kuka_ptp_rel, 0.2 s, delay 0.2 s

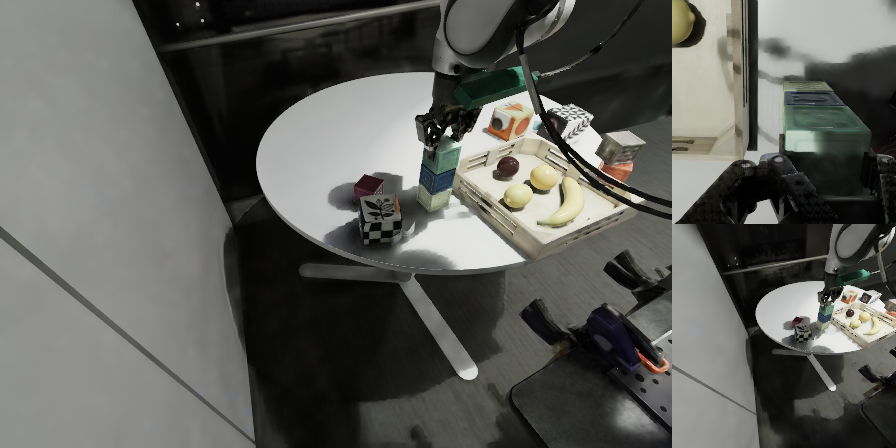R joints 7 24 3 -116 -1 140 13, 589 111 143, 0 0 -100, 0 100 0, 48. Camera 141 525 527, 66 -25 -71, -41 -91 -7

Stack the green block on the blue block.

PTP_REL {A1 -0.03, A2 -0.14, A3 0.03, A4 0.01, A5 0.13, A6 -0.24, A7 0.02}
GRIP(16.6)
